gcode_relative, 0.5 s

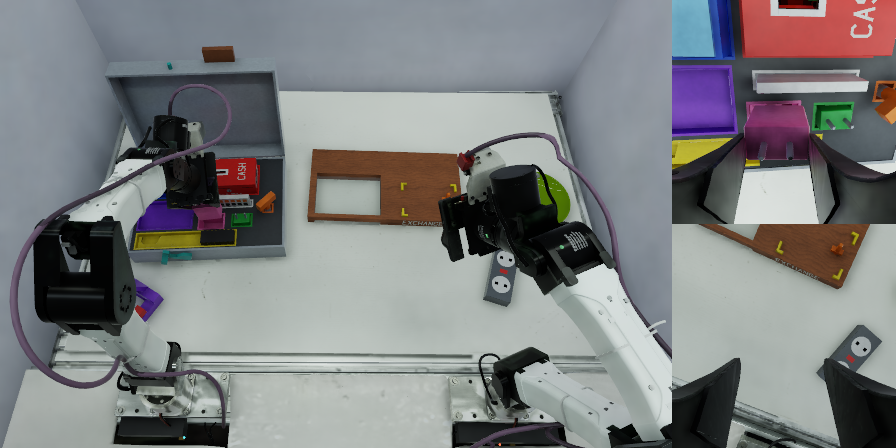R 236 -209 242, 65 26 -71, 38 -93 1, 67. L 366 284 116, 46 -7 -89, 8 -99 11, 48. Camera -166 6 976, 49 0 -87, 1 -100 0

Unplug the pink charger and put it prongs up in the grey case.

T1 G91 G1 X0.0 Y0.0 Z0.0 A0.0 B0.0 C0.0 S67.5
T2 G91 G1 X-0.1 Y0.0 Z0.5 A0.2 B0.1 C-0.1 S34.6
